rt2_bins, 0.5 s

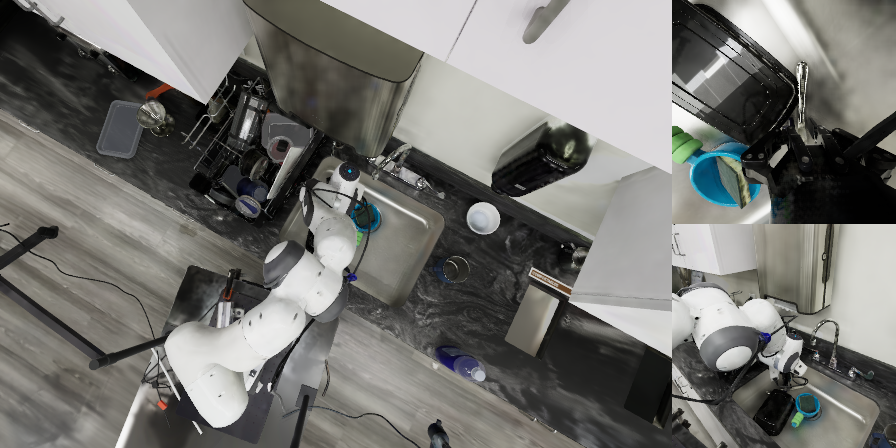R 616 -110 22, -5 15 -99, 76 65 6, 30. Camera 304 -224 1346, 16 5 -99, 31 -95 0

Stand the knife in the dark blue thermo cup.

0 128 128 128 128 128 128 169
